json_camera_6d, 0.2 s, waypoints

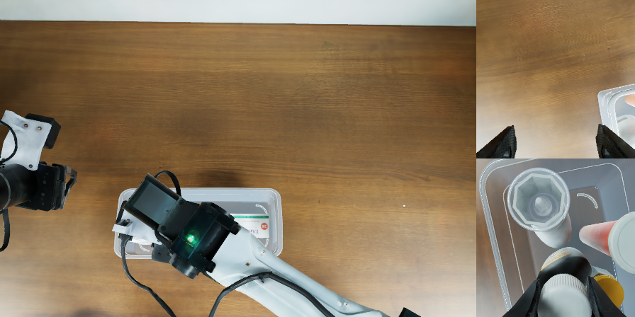R -126 132 653, -38 19 91, 20 -94 28, 30. L -306 27 596, 8 -11 99, 98 18 -6, 56. Camera 790, 0 -29 -96
{"right": {"position": [-0.126, 0.132, 0.653], "rotation": [-0.905, -0.282, -0.318, 0.196, -0.941, 0.278], "gripper": 0.030}, "left": {"position": [-0.306, 0.027, 0.596], "rotation": [0.168, -0.978, -0.121, 0.983, 0.176, -0.060], "gripper": 0.056}}

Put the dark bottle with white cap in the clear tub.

{"right": {"position": [-0.119, 0.141, 0.672], "rotation": [-0.915, -0.279, -0.291, 0.195, -0.938, 0.285], "gripper": 0.020}, "left": {"position": [-0.306, 0.027, 0.596], "rotation": [0.168, -0.978, -0.122, 0.983, 0.176, -0.060], "gripper": 0.056}}
